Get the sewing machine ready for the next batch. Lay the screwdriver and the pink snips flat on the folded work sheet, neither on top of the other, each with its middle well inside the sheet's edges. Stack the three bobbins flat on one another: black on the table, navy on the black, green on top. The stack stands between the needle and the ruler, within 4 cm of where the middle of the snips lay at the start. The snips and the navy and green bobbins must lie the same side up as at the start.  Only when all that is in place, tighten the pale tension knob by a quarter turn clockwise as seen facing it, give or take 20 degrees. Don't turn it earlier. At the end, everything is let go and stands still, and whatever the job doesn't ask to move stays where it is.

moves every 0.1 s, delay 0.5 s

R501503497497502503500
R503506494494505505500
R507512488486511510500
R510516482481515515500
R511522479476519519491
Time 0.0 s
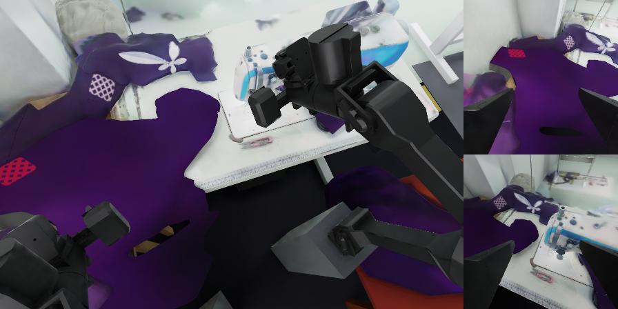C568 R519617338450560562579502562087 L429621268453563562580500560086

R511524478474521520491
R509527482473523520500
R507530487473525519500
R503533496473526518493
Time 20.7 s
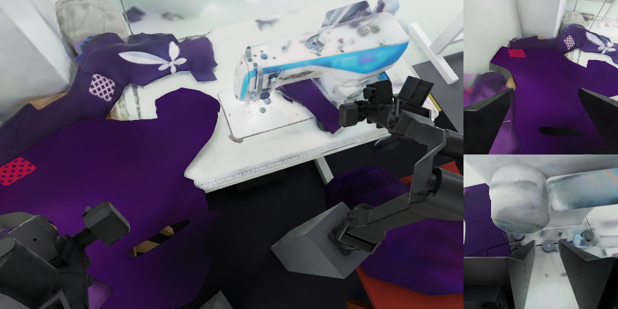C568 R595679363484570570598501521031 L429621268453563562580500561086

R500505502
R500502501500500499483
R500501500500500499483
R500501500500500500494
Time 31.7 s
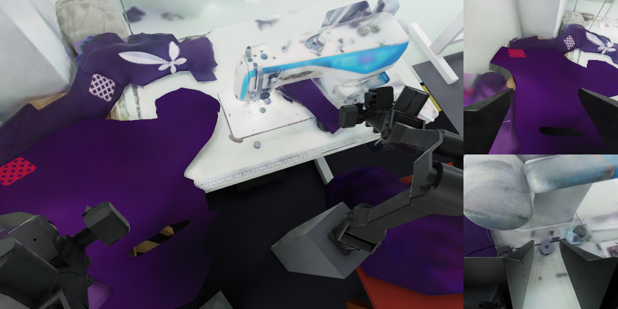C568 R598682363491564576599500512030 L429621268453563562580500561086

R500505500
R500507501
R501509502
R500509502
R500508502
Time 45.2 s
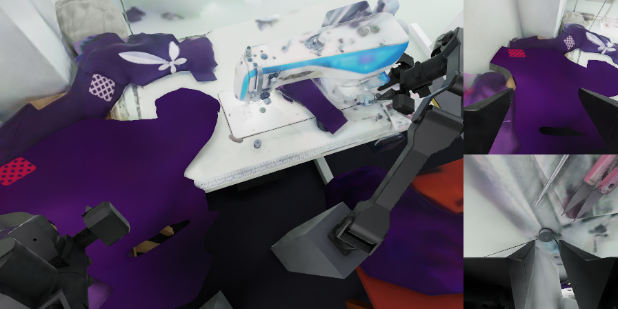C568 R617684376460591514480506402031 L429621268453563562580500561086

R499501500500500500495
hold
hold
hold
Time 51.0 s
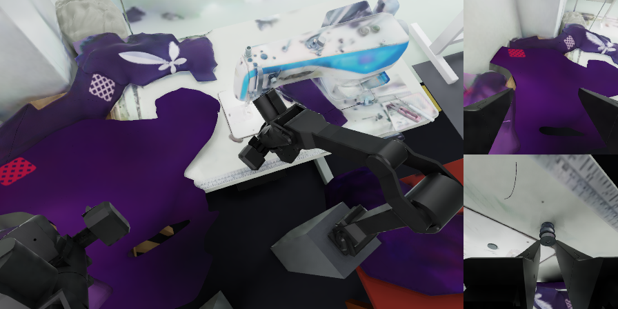C568 R518681336470590531437506422021 L429622268453564562580500561086

hold
hold
hold
hold
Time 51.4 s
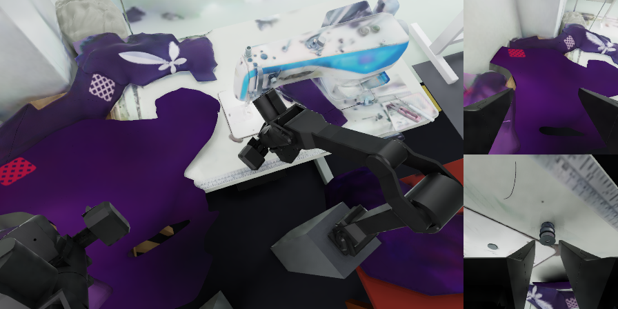C568 R518681336470590531437506423031 L429622268453564562580500561086

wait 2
R500497500
R501494499
R502489498503497499500
R503485498505493499500
R503484498511484496500
R504485499516478493500
R504487499521472489507
R504487499524469487507
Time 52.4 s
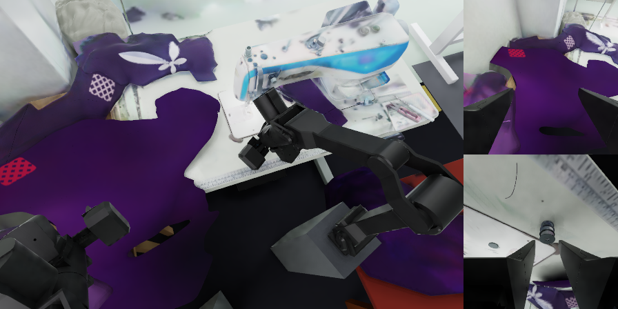C568 R518680336470590532437507422031 L429622268453564562580500561086

R504488499525468486500
R505489499526469485500
R504489499526470484500
R504488499526471483500
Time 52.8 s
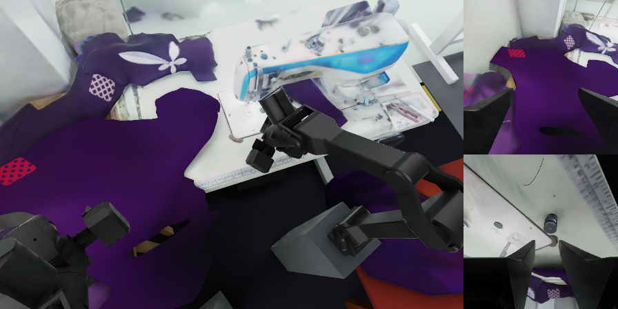C568 R519673335467585540464528411035 L429621268453563562580500561086

R504488498526473481500
R504488499527474481500
R504489500527476480500
R504489501528477479500
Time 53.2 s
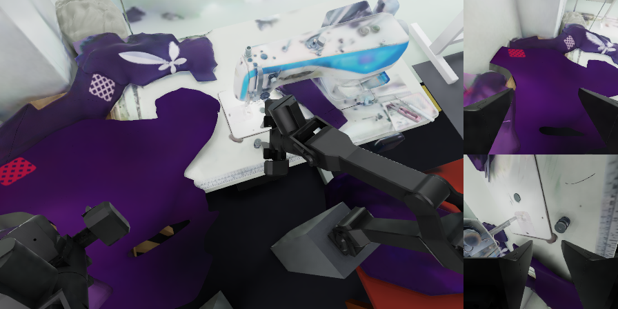C568 R521668334462576553512561422038 L429621268453563562580500561086

R503491503528479478500
R503494506528480477500
R503496508527483476500
R502496508528484475500
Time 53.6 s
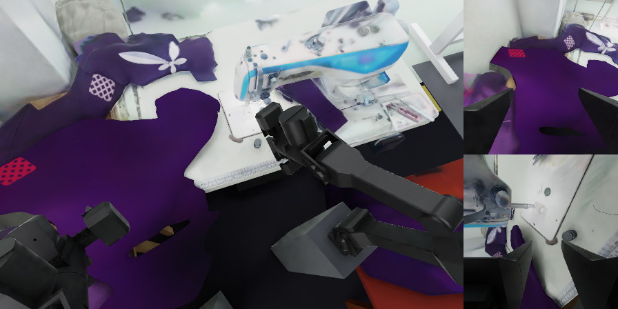C568 R522664333457565563554574460038 L429621268453563562580500561086

R502496509528486474500
R502496509527487474500
R503497509527489473500
R503497508527491473500
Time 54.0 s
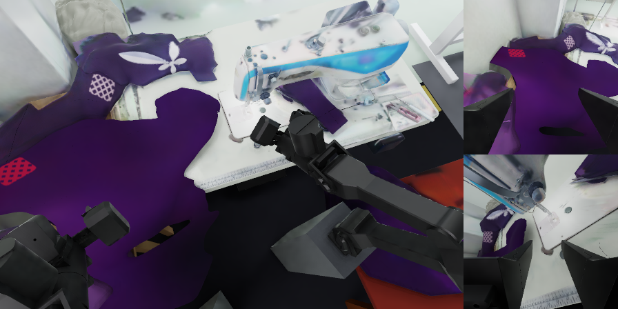C568 R523661335456552573580559507038 L429621268453563562580500561086

R503497508526493472500
R502496509526494471500
R502497508525495470500
R503497508525496470500
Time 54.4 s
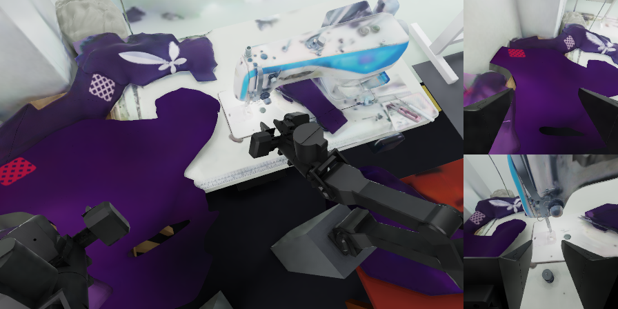C568 R524660338456538581590518540038 L429621268453563562580500561086

R503497508523498473500
R503497507521500475500
R502497505515501482500
R501499503509501488500
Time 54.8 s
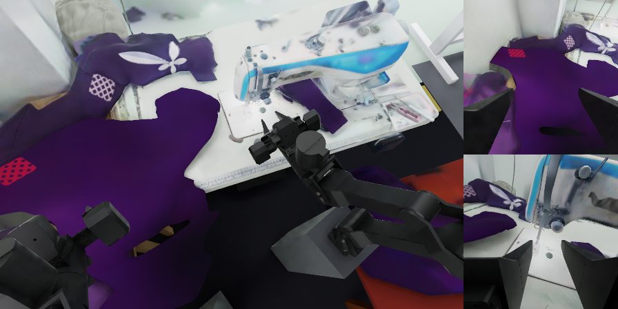C568 R525659342460523588582466546038 L429621268453563562580500561086

R500500501504500495500
hold
hold
hold
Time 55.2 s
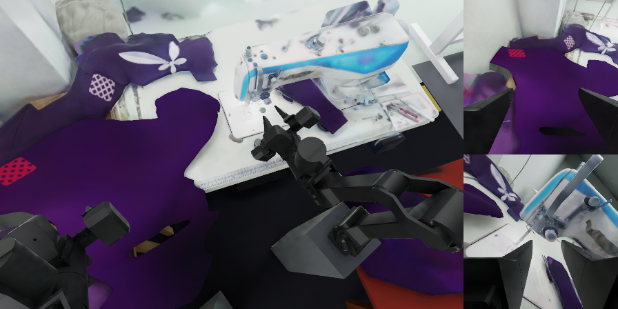C568 R527658345463512592564432535038 L429621268453563562580500561086

hold
R500501502
R499500506501501500500
R497499511502503501500
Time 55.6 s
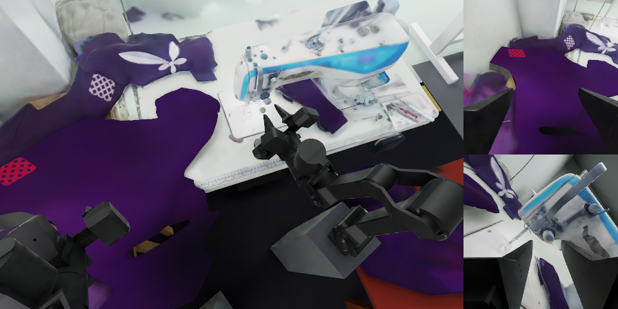C568 R527658346464509593559426530038 L429621268453563562580500561086

R496499515503504501500
R496498514503502501500
R496499512
R497500508
R498500505
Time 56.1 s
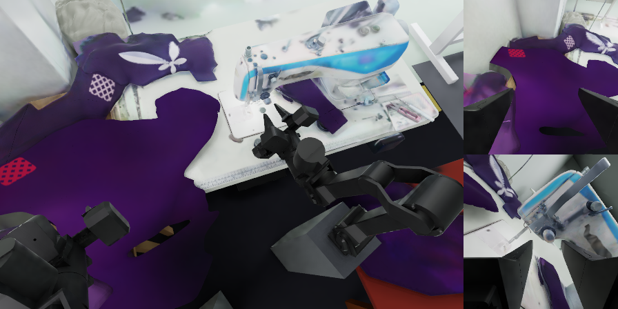C568 R526659348465509593560426529038 L429621268453563562580500561086

R499500502500501500474
R499499501500501500474
R500499500500500500489
R500500500500499500495
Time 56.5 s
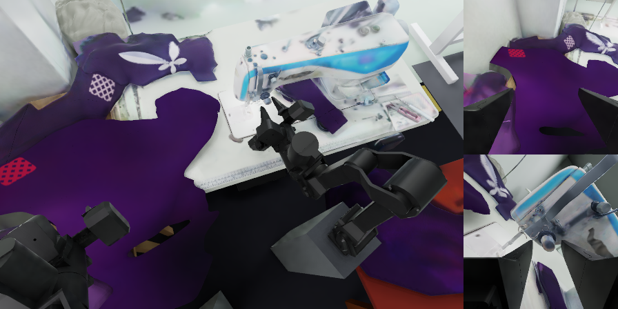C568 R525659353467506594561426526038 L429621268453563562580500561086

R500500500500500500495
R500501500500500500495
R500500500500500500505
hold
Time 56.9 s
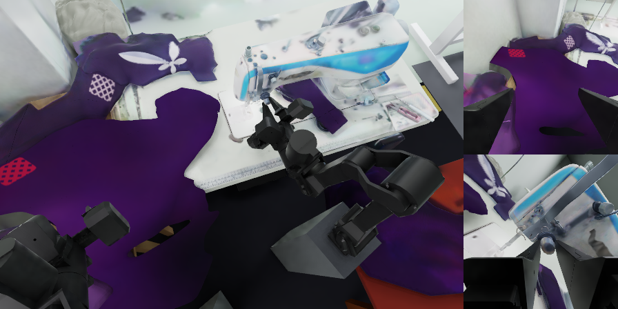C568 R525658353468506595562426525017 L429621268453563562580500561086

hold
hold
hold
R500500500498500507500
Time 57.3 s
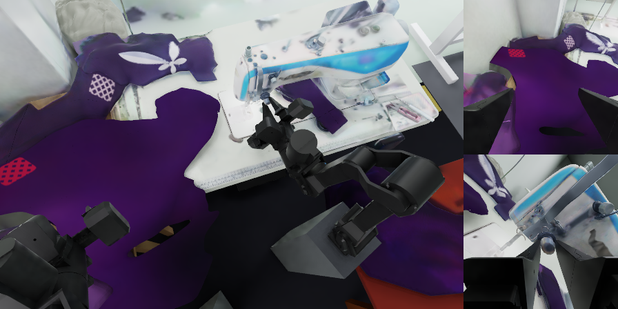C568 R525658353468506594562426526017 L429621268453563562580500561086

R500500500496500513500
R500500500491501525500
R500500500488501533500
R500500500486501540500
R500501500486501542500
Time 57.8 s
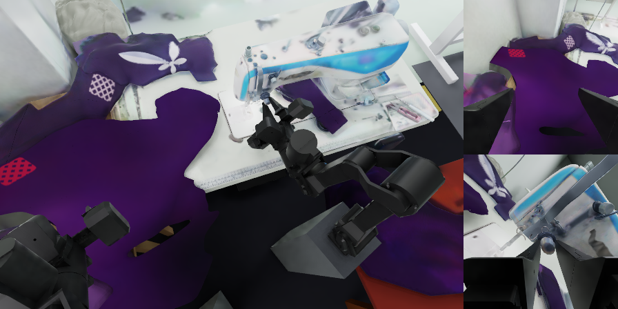C568 R525658353468506594563427526017 L429621268453563562580500561086

R500501500485501544500
R500500500485500544500
R500500500486500541500
R500501500486501538500
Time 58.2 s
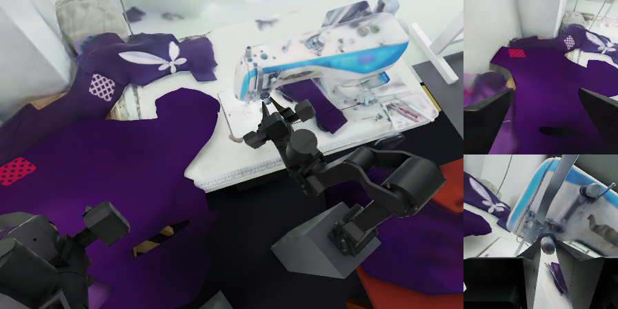C568 R524658353467506594587464533017 L429621268453563562580500561086

R501501500489501531500
R500501500491500525500
R500501500494500515500
R500500500497500509500
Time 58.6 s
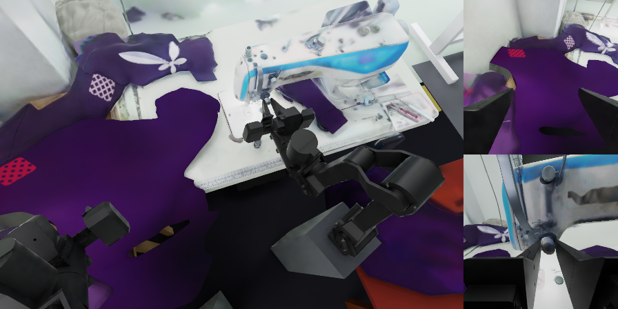C568 R524658353466504594591528531017 L429621268453563562580500561086

R501500500499501504500
hold
hold
hold
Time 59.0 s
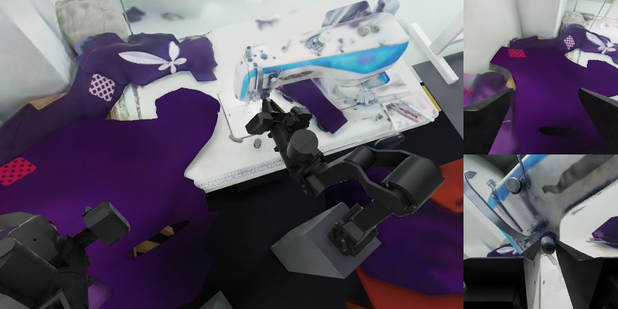C568 R523657353466504594575562524017 L429621268453563562580500561086

hold
R499501500500499499516
R500501500500500499516
R501501500500500500511
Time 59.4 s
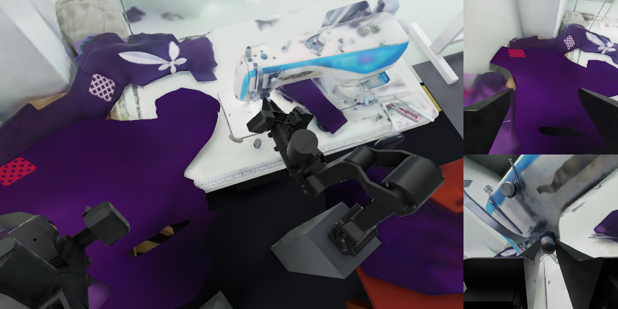C568 R523657353466504594573564523017 L429621268453563562580500561086

hold
hold
hold
hold
R500499498
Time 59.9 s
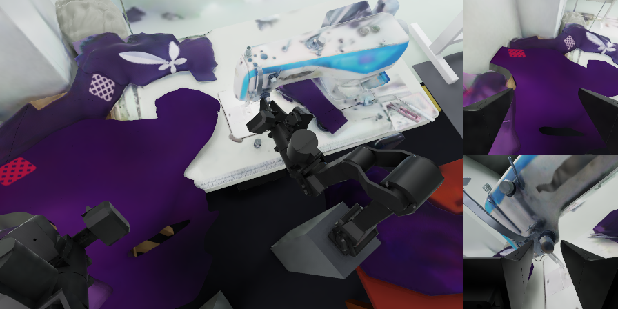C568 R523658353466504594573564523031 L429621268453563562580500561086

R501500495
R504501489499500500500
R505499484498499500500
R506499481497498499500
R506500480497496498500
R505500484497497499500
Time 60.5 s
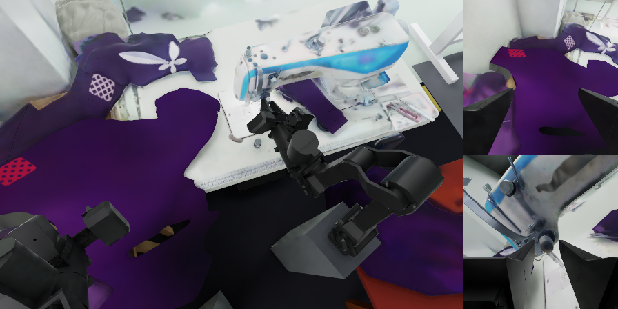C568 R524658352466504594573564524032 L429621268453563562580500561086

R503499489498498500500
R501499495
hold
hold
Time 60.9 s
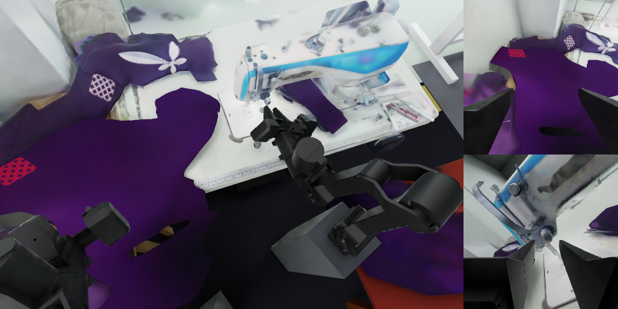C568 R526657345464508593574564523032 L429621268453563562580500561086

hold
hold
hold
hold
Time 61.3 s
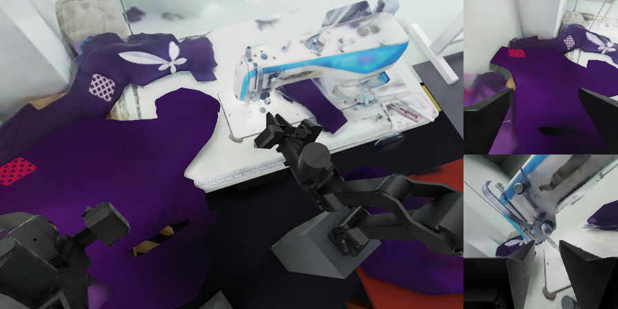C568 R526657342462510592573564524032 L429621268453563562580500561086

hold
hold
hold
hold
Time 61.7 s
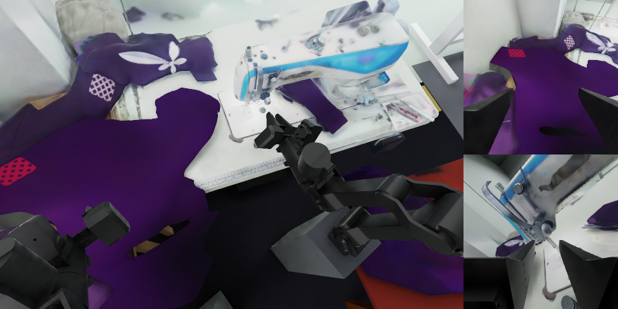C568 R527657342462510592573564524032 L429621268453563562580500561086

hold
hold
hold
hold
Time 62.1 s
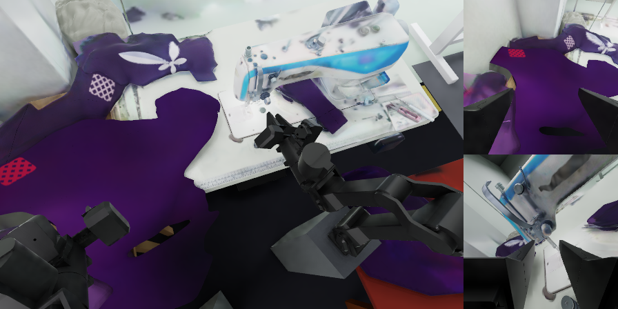C568 R527657342462509592573564524032 L429621268453563562580500561086

done
